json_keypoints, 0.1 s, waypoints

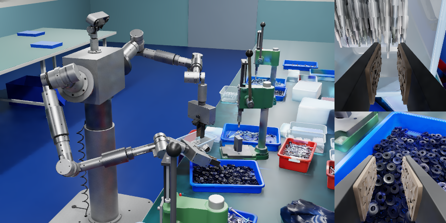R 674 -188 67, 66 56 -51, 65 -76 0, 24. L 545 81 66, -1 -1 -100, -86 52 0, 15. Base. Camera 958 -1722 863, -29 89 -34, 95 31 0
{"right": {"points": [595.2, -254.4, 128.4, 659.6, -170.9, 67.0, 688.1, -204.6, 66.9]}, "left": {"points": [545.7, 82.2, 186.3, 529.5, 90.4, 66.3, 559.7, 72.2, 66.2]}, "base": [0.0, 0.0, 0.000]}

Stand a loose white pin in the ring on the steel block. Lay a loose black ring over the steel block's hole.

{"right": {"points": [598.5, -251.5, 124.7, 662.7, -168.3, 62.9, 691.0, -201.5, 62.9]}, "left": {"points": [546.6, 82.1, 178.3, 530.5, 88.3, 58.3, 559.9, 70.5, 58.3]}, "base": [-0.6, -0.1, 0.000]}
